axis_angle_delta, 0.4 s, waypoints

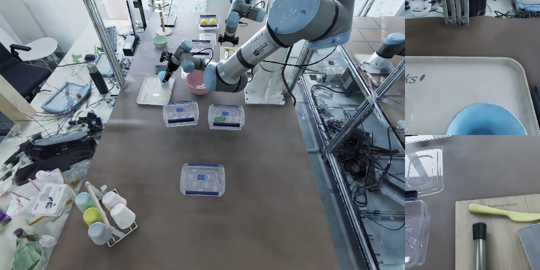R 247 -353 140, 2 -51 -86, -99 10 -8, 88. L 692 -57 58, 57 -1 -82, -2 -100 0, 88. Camera 368 1123 1015, 3 -59 -81, -100 -4 0

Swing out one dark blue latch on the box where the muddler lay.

right position: 0.0 0.0 0.0
left position: -5.2 0.1 9.1; rotation: 0.48 0.51 0.71 0.1
